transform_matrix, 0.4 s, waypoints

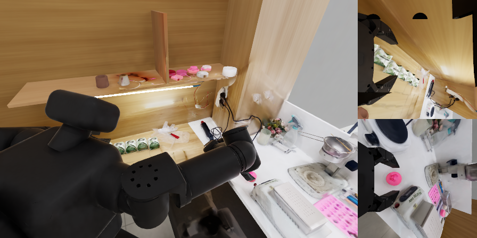R 525 -491 45, 19 -70 -69, -96 -27 0, 85. L 372 333 117, 77 -24 -59, -27 -96 3, 108. Camera -157 -373 799, 74 33 -58, 41 -91 0
right matrix: 0.190 -0.963 0.193 0.525 -0.666 -0.271 -0.695 -0.491 0.721 0.004 -0.692 0.045; gripper: 0.085
left matrix: 0.573 -0.271 0.774 0.372 -0.136 -0.962 -0.236 0.333 0.808 0.030 -0.588 0.117; gripper: 0.108

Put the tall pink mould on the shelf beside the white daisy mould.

right matrix: 0.189 -0.963 0.194 0.528 -0.668 -0.271 -0.693 -0.500 0.719 0.001 -0.695 0.027
